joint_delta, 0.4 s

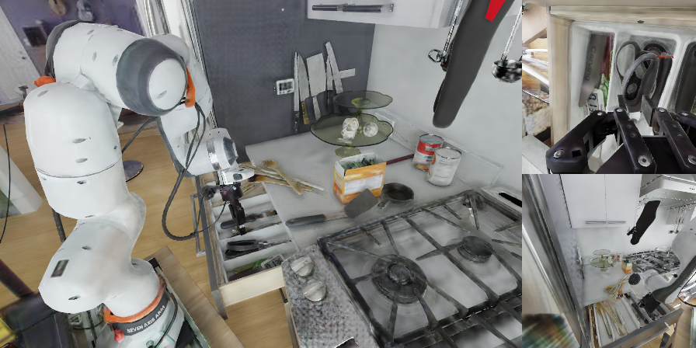R joints -39 14 60 -146 -40 123 71, 341 68 -55, -19 -46 -87, 25 83 -49, 25. Camera 44 -478 590, 49 66 -57, 75 -65 -10

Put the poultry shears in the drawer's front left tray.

R514537456489440518546499
